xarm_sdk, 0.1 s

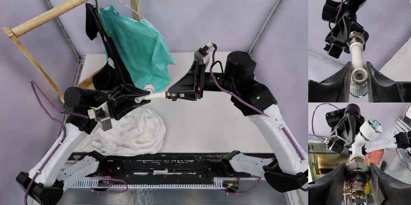R 155 -30 482, 17 98 -13, 21 -16 -96, 40. L 135 58 473, -22 -96 17, -50 -4 -87, 23. Camera -164 7 970, 49 4 -87, 1 -100 -4
right.set_servo_cartesian([154.8, -29.8, 482.1, -97.6, -13.4, -8.0])
right.set_gripper_position(397)
left.set_servo_cartesian([135.2, 57.9, 472.7, -79.2, -27.9, 162.2])
left.set_gripper_position(225)

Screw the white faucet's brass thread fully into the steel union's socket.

right.set_servo_cartesian([150.4, -33.1, 481.5, -99.6, 7.7, -9.3])
right.set_gripper_position(279)
left.set_servo_cartesian([132.6, 55.7, 464.0, -85.8, -9.8, 166.9])
left.set_gripper_position(103)
